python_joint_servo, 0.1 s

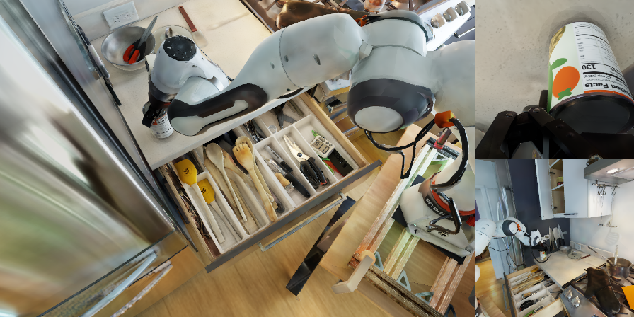R joints 22 50 -2 -79 4 155 -1, 787 286 92, 39 15 -91, -30 95 3, 76. Camera 247 537 880, 28 -34 -90, -77 -63 0
arm.servo_j([0.379, 0.881, -0.041, -1.378, 0.073, 2.710, -0.019])
arm.gripper.move(0.076)

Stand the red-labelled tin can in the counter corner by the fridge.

arm.servo_j([0.409, 0.906, -0.077, -1.327, 0.055, 2.685, 0.023])
arm.gripper.move(0.036)
